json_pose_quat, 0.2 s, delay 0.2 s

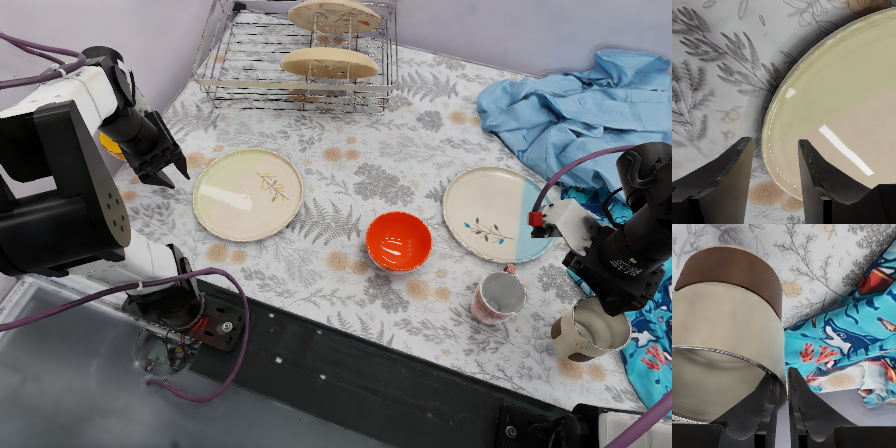R 189 -289 126, -4 0 -100, 94 -34 -4, 5. L 202 417 74, 29 4 -96, 76 -61 20, 26. Camera -124 1 697, 46 16 -87, 34 -94 0
{"right": {"position": [0.189, -0.289, 0.126], "rotation": [0.012, -0.817, -0.576, 0.014], "gripper": 0.005}, "left": {"position": [0.202, 0.417, 0.074], "rotation": [0.046, 0.887, 0.438, 0.138], "gripper": 0.026}}

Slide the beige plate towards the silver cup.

{"right": {"rotation": [0.013, -0.817, -0.576, 0.015], "gripper": 0.000}, "left": {"position": [0.176, 0.392, 0.061], "rotation": [0.069, 0.898, 0.429, 0.067]}}
